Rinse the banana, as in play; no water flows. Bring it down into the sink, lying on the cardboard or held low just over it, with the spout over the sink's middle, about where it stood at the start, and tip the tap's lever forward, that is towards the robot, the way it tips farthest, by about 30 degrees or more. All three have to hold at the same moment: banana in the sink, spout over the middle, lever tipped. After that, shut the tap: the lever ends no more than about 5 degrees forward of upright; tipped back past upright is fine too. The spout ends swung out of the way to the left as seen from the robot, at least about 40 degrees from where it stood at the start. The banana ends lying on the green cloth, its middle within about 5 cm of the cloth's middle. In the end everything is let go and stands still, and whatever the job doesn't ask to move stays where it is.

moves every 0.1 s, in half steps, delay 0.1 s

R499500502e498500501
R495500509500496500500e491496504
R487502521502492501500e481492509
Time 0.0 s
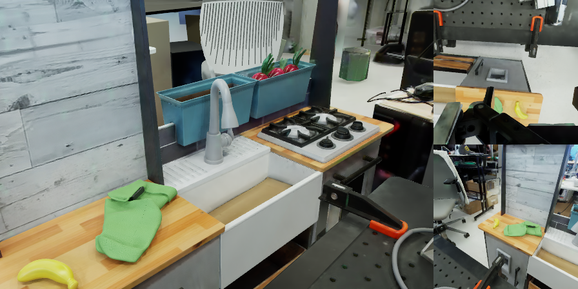C525 R503507316498600504434502425084e599400252

R479502536503486503500e468488516
R469502556505480504500e451484523
R464506573505476504500e438480534
R457510590506470502500e424476545
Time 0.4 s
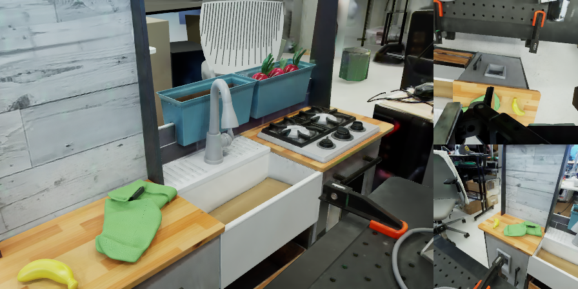C525 R501507319496600505439502421084e597399254

R453514603508466502500e413476556
R449520616510462503500e405478568
R446526626510458503500e401480581
R447534637512454501500e400486593
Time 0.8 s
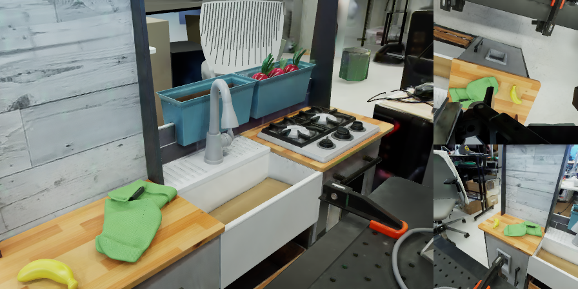C525 R495509332493599508451503413084e587397260

R448540647512450501500e400492606
R449548658513448504500e402500619
R455556666513448504500e407510631
R461564674515448505500e415520640
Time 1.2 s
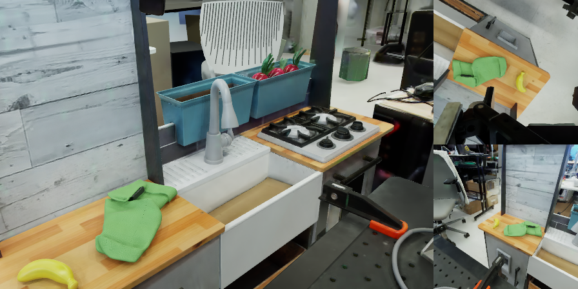C525 R490513352488599512473508404084e575395273

R470570681517446505500e425530649
R480578688519446506500e436542654
R492584691522446504500e451552659
R502590690524448505500e467564663
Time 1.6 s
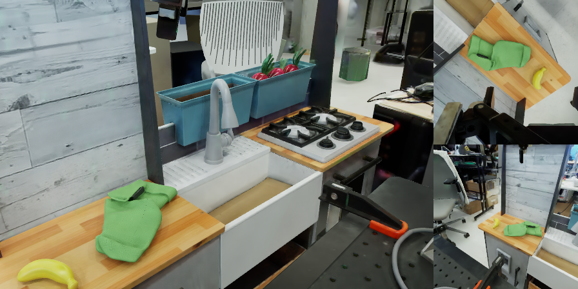C525 R487523377482597516497516401084e565399292

R512594687526450505500e482574661
R522598681527452506500e496584657
R532600676527454506500e510592651
R542600669530456505500e520598644
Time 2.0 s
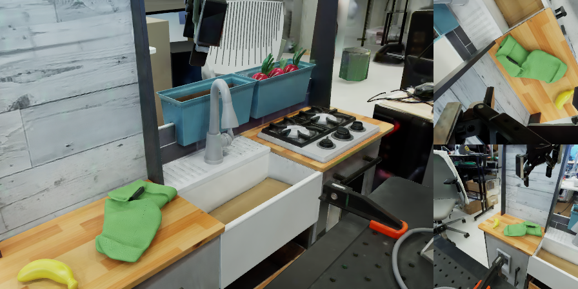C525 R492536403476594523520528406084e562408314

R553600661530458503500e531604634
R562600652532462503500e541608623
R570598639533466501500e548610612
R575594628534470499500e554610599
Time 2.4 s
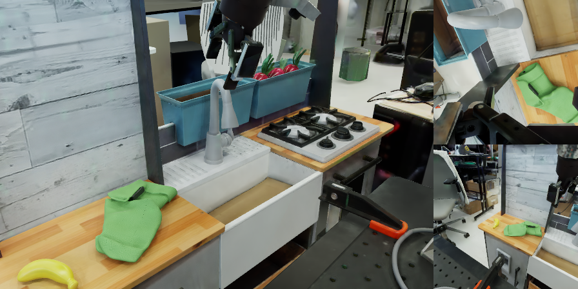C525 R503551425471591531537540416084e566421332

R576590616532472499500e558610586
R578584604532476499500e560606574
R575576591530478496500e557600563
R572568580528482496500e554594551
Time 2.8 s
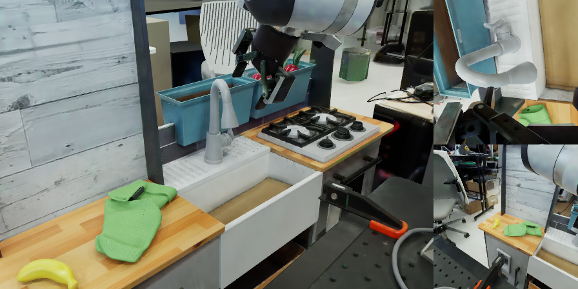C525 R517564441468586539548550428084e574435344

R566560567526486495500e548584541
R558552557522488496500e541574531
R551544546520490495500e533562524
R539534537516494496500e524550517
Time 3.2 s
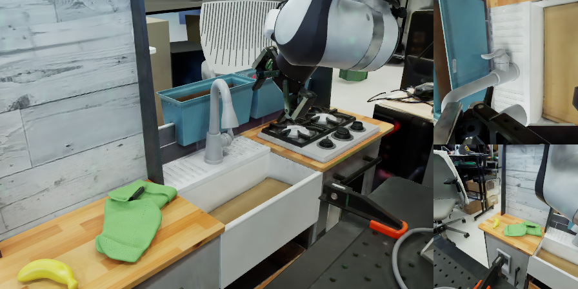C525 R528573449468583546554556437084e581446350

R526522526513494498500e513534512
R511510518509496498500e507520506
R505502512507496498500
R502498509505496497500
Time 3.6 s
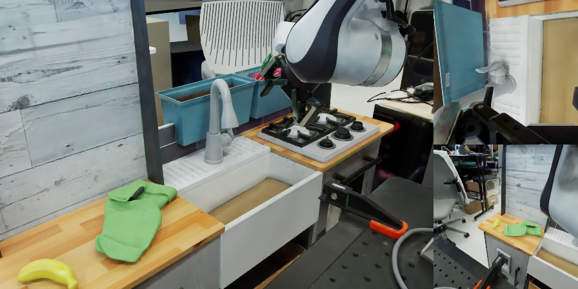C525 R532577452468581549555558440084e584451351

R502498507
R501500504
hold
hold
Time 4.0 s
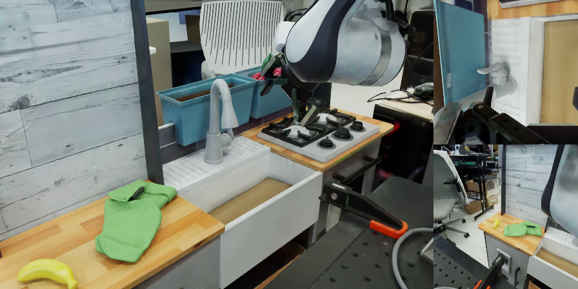C525 R532577453468581550556558441084e584451351

hold
hold
hold
hold
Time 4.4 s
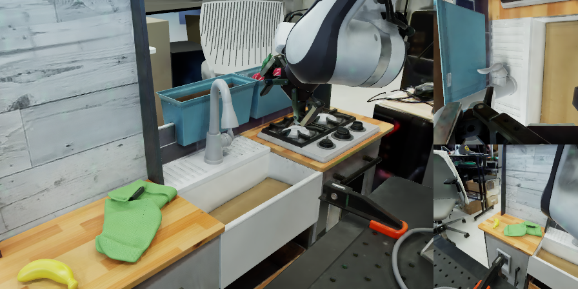C525 R532577453468580550557559442084e584452352

hold
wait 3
R482512518
R465524535
R447536551
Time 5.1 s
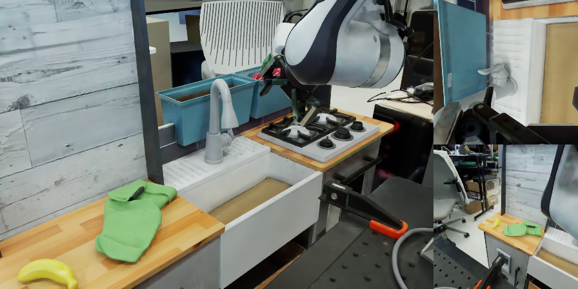C525 R531577454468580551557559443084e583453352

R439548559
R437554565
R439556567495506503500
R445554567495506503500
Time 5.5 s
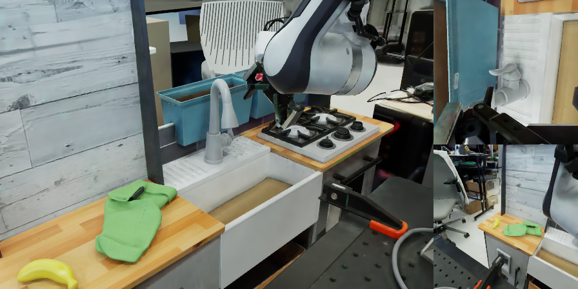C525 R522582461467579551559560445084e577462354

R451554567495506503500
R459554563495506503500
R464552560495508503500
R473554548495508503500
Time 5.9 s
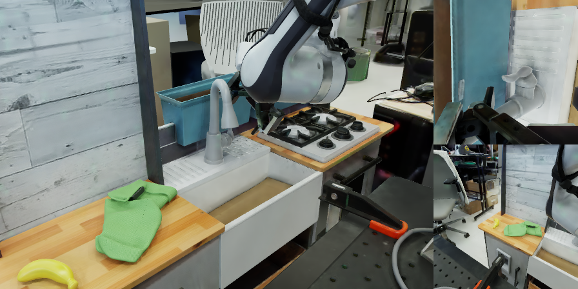C525 R514589469467579551559560446084e571474355

R480554538495508503500
R490554528495506503500
R496554522495506503500
R511542505494506505500
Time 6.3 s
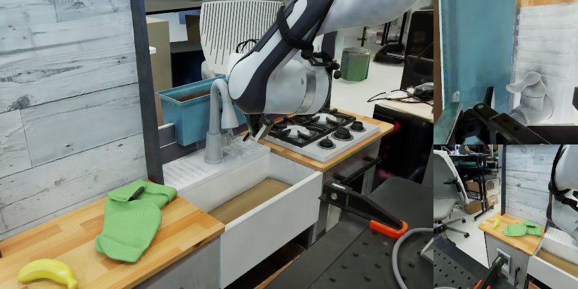C525 R510595473468579552559560445084e567485354

R522532488494504505500
R532522476493504504500
R536514471495504503500
R538512463495502503500
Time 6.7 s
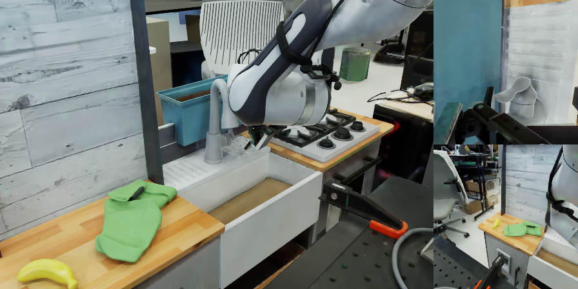C525 R512600473468579552558560444084e567490353

R540512456495502503500
R536510456493500502500
R532506461493500502500
R526476462494500500500
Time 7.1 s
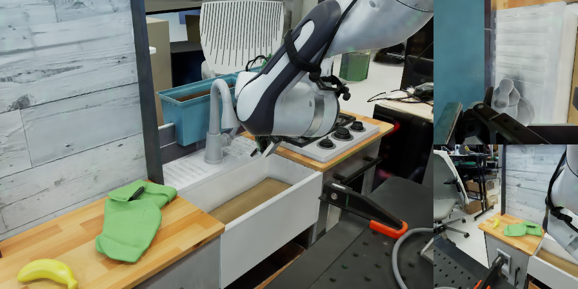C525 R516603470468579553557561444084e569489354

R522450461493500502500
R523432450494498500473
R528426439492500500473
R535430423490500499477
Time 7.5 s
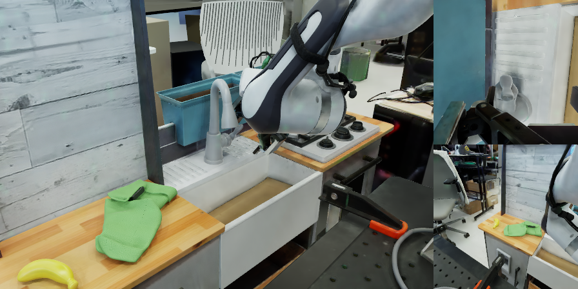C525 R517599468467578554557562445076e571483355

R540438407490502499487
R543442396489502501500
R545446390489504501500
R546446386489504501500
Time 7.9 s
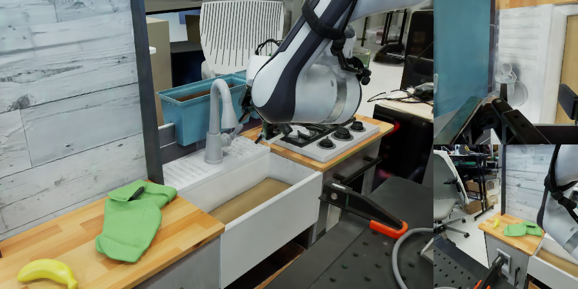C525 R520591460467578554558562447057e574470355

R545444388489504501500
R542444392489504501500
R538446401489504501500
R534452412489504501500
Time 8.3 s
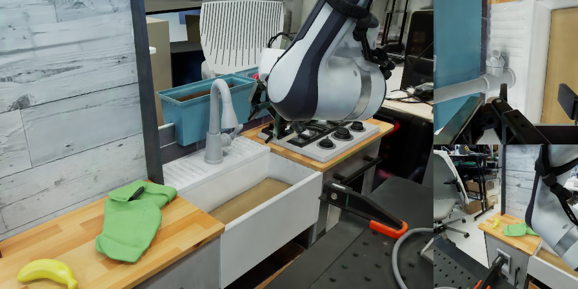C525 R525586449467578553558561446057e577459354

R526462433489504501500
R524468440492504500500
R520470447494504500500
R518474451493504502500
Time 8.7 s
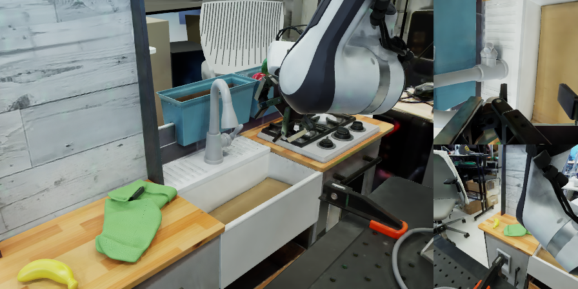C525 R527582442467579552558560446057e578452352

R515474455493506502500
R516476459493506502500
R516474461493504502500
R516476461494504500500
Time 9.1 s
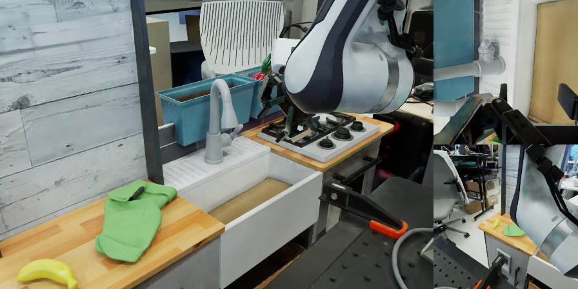C525 R528581439467579552558560445057e579449351

R515476465496504501500
R513480469496504501500
R512482474495504503500e514472487
R511486478493504502500
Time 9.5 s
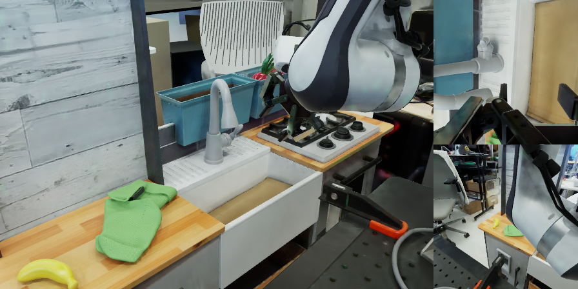C525 R529579437467579552558560445057e579447350

R510486480495504503500
R506486481495504503500
R504486480495504503500
R501486482495504503500
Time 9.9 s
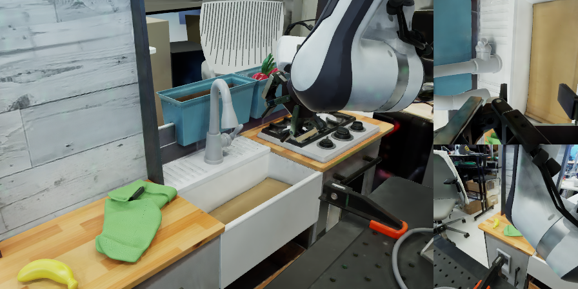C525 R530579436467579551558560445057e580446350

R501488488
R500492492
hold
hold
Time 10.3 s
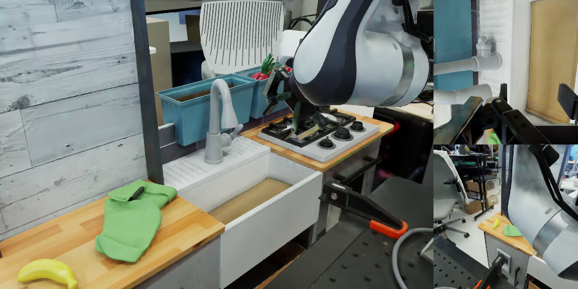C525 R530577434467579551556560443057e580444349

R499506502
R499506504
R499506504
R499506504
R499504504
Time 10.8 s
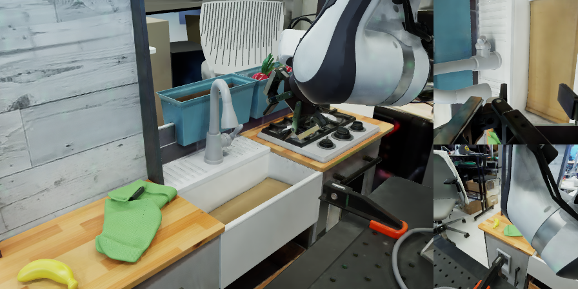C525 R530577433467580551556560443057e580443349

R499504504
R498502506
R500502506
R498502506
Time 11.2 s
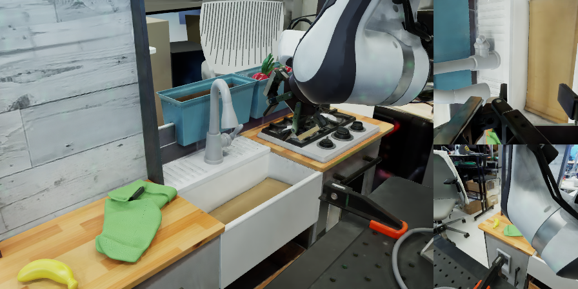C525 R530577433467580550556559442057e580443349

R499502504
R499504504
R499504502
R499504502
R496506499e493504502
R485508495498502501500e487504502
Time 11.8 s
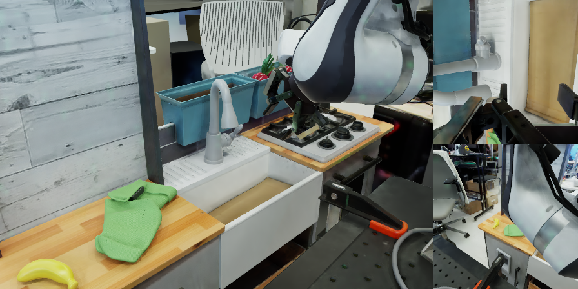C525 R530577434467580550556559442057e580444349

R469512493493504502500e477504501
R451518488488508505500e462506501
R432524482483512508500e448508501
R416530475481518509500e434510499
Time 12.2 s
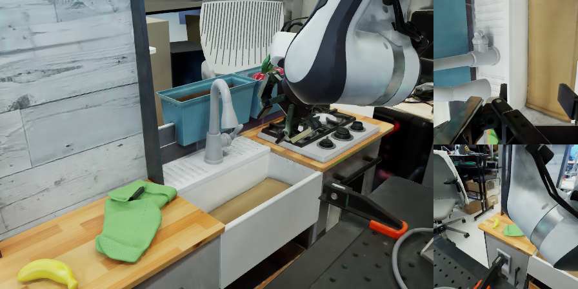C525 R526579432467581548554558439057e577444349

R407536469477520508500e421514498
R396542463474524509500e412516495
R388544457472526509500e403518490
R383546451471530506500e398518485
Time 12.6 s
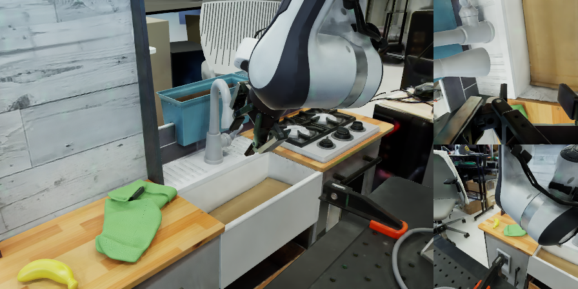C525 R510584426466585540544552427057e567446348

R377546443469532506500e394520477
R373544436470534504500e392520470
R371544429470536502500e392522464
R371542420473536500500e388522457
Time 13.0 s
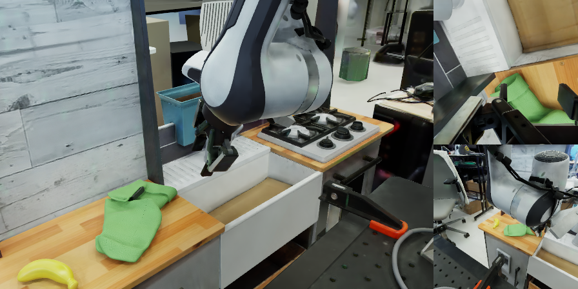C525 R490590415468590529530539413057e552448345

R373540415473538498500e390524449
R378538412476540497500e394524444
R385536410478540496500e399524439
R391532410481540494500e406524437
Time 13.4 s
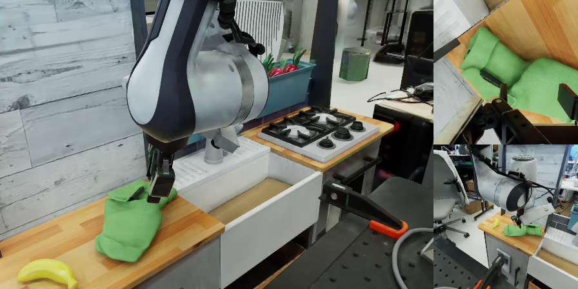C525 R469596400473594520513524404057e536451338

R398530407483538493500e411524432
R406526410485538494500e420522433
R415524414488536492500e426522432
R426520420490532493500e436520435
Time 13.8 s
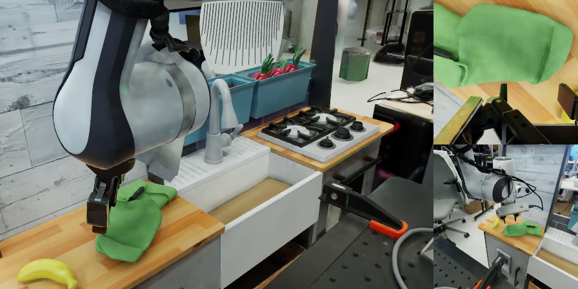C525 R452600383478597514495513401057e523453328

R435518429492530493500e445518440
R447514439495526494500e453516447
R460512451498522493500e464516454
R472512467500518494500e471512464
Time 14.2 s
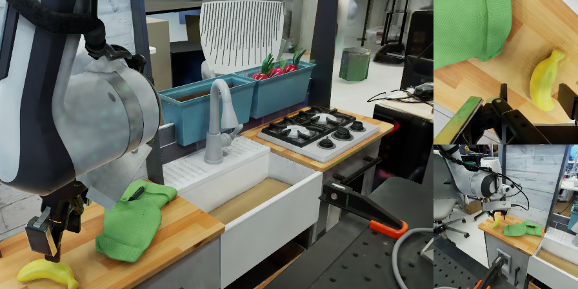C525 R440602369482598511482508402057e515455320

R486508483501512496500e480510475
R498506501501506496500e489508486
R505506510
R508504515
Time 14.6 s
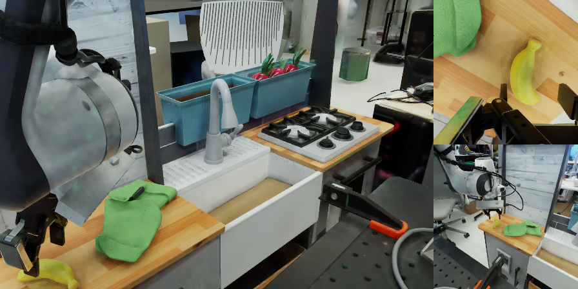C525 R437602364484598510477506403057e512456316

R507504512
R507504510
R506504508
R506504508
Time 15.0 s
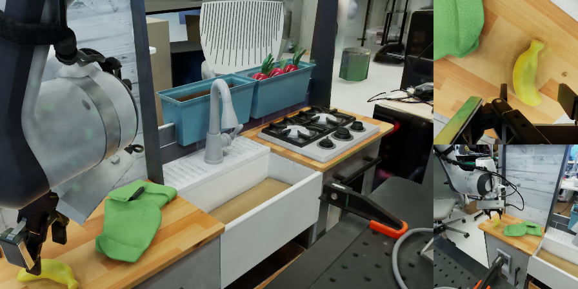C525 R437603365485598511476507403057e512457316

R503502505
hold
hold
hold
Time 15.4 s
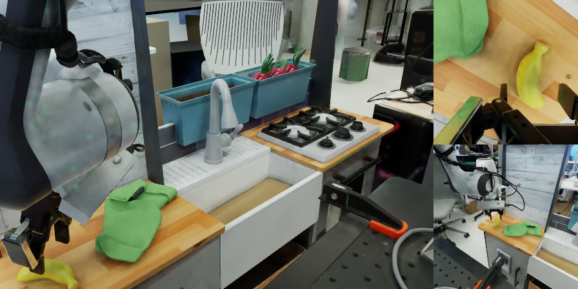C525 R438603365485598511476508403057e512457315

hold
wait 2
R493528502502494501500
R484556506502486499500
R483566508502486499500
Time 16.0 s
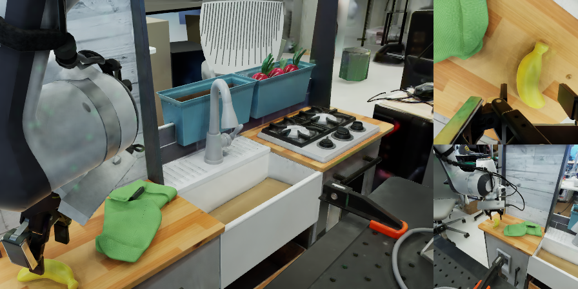C525 R437604366486598511477508403057e512458315

R483568509502488499500
R485546508502492501500
R487526509502494501500
R490508507502494501460
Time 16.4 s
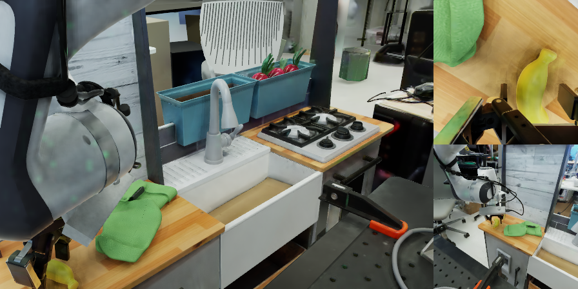C525 R436613366486598511480508402057e510466316

R492500506502496501460
R495498503502496501460
R498500501502496501460
R499500502500496500466
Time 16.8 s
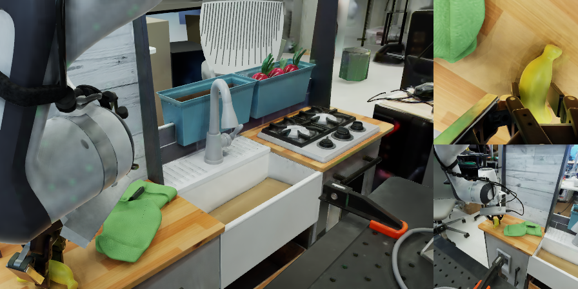C525 R435613366485598512480509402031e510468316

R502502501500498500472
R502502501500498500474
R502502501500500500474
R502502501500500500474
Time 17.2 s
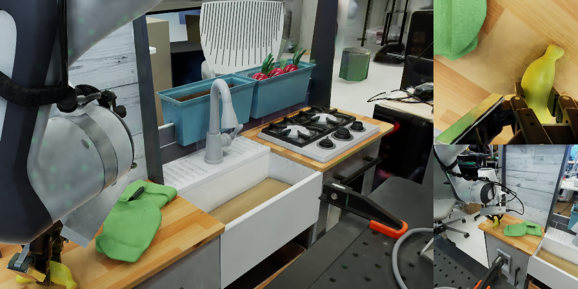C525 R435613367485598512482509402026e510467316

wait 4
R506472500
R510444501
R515416500
R520390495
R520406489
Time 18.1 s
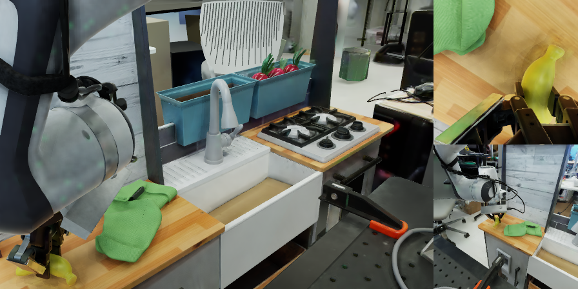C525 R435609368485598513481510402026e511465316

R522430483
R523456480
R521474479
R518482482
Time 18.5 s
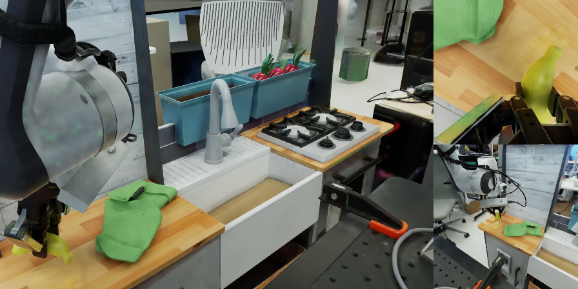C525 R435601369485598513481510402026e512457316

R513482485
R507486490
R502490492
R499496496
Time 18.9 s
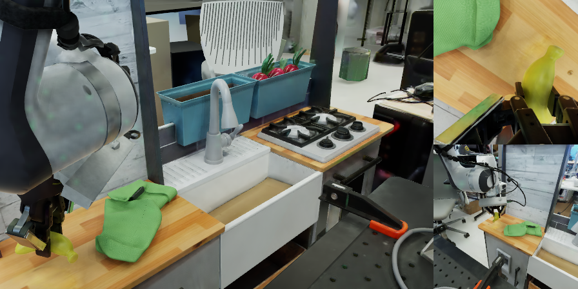C525 R437599367486598512482509402026e513454316

hold
R498504501
R497504503
R495504503
R495504503
R495504503
R495504503
R497504503
R497504503
R519506522499504502490
R540506541499506502490
R562508558501510502490
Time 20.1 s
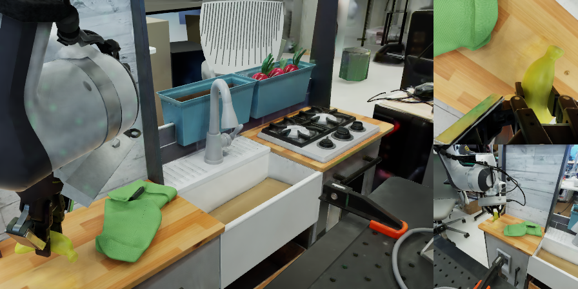C525 R438598367486598512481509402026e514453316

R577508564501512502490
R581506564501512504490
R580504561501512504490
R577500556501512504490
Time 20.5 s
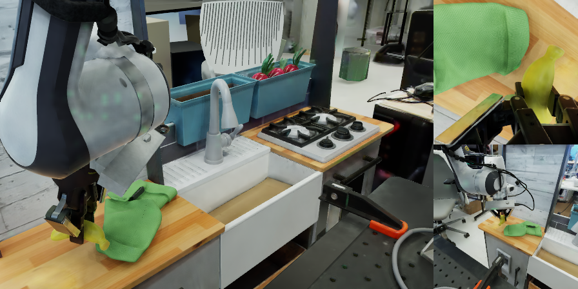C525 R449600377487598513476509403026e517453321

R574496553500512506490
R573494551502512507490
R573492551500512506490
R575492549500512506490
